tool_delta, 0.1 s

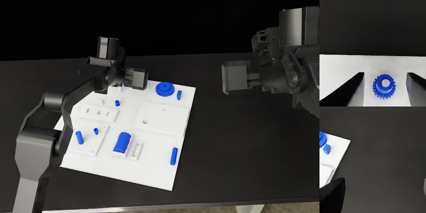R 207 433 494, -5 64 77, 100 -2 8, 58. L -122 660 748, 16 65 74, 98 0 -22, 31. Camera 716, -1 73 68, 100 1 0

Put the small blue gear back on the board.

R500500500500500500501 L493500516500500500495
